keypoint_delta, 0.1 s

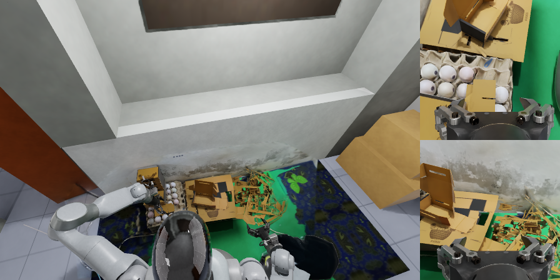R 268 1149 370, -23 57 79, 96 -3 29, 97. L -321 1215 486, 33 94 9, 36 -4 -93, 97. Camera 1543, 0 74 68, 100 0 0

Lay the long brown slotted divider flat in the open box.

L515502515487505493496504497
